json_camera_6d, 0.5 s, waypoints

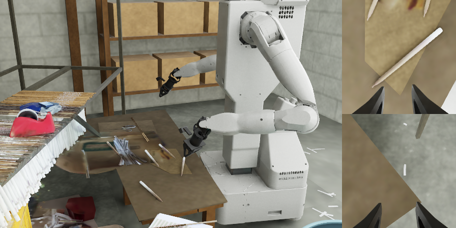R -70 -144 2626, -56 69 46, 33 -32 89, 41. L 85 200 1773, -35 69 63, 72 -23 65, 32. Base. Camera 900, 0 -94 -34
{"right": {"position": [-0.070, -0.144, 2.626], "rotation": [-0.761, -0.646, 0.051, 0.331, -0.320, 0.888], "gripper": 0.041}, "left": {"position": [0.085, 0.200, 1.773], "rotation": [-0.595, -0.688, 0.416, 0.722, -0.229, 0.653], "gripper": 0.032}, "base": [0.000, 0.000, 0.000]}

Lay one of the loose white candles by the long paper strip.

{"right": {"position": [-0.071, -0.144, 2.625], "rotation": [-0.761, -0.646, 0.051, 0.331, -0.320, 0.888], "gripper": 0.042}, "left": {"position": [0.084, 0.199, 1.773], "rotation": [-0.593, -0.689, 0.416, 0.723, -0.229, 0.652], "gripper": 0.032}, "base": [0.004, -0.018, -0.049]}
